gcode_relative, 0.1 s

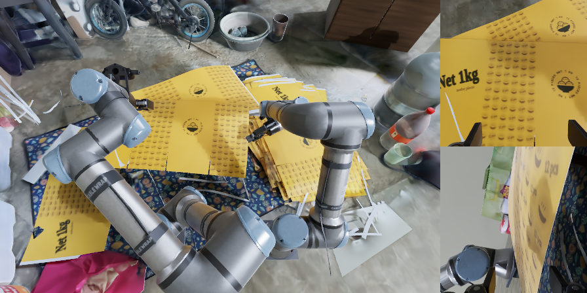R 452 -132 234, -46 88 -12, 26 0 -97, 58. L 377 303 571, 50 2 -87, 2 -100 -1, 88. Camera -151 12 1208, 50 -1 -86, -1 -100 0

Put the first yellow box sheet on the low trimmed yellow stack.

T1 G91 G1 X-0.2 Y0.2 Z0.7 A0.0 B-0.2 C0.0 S24.6
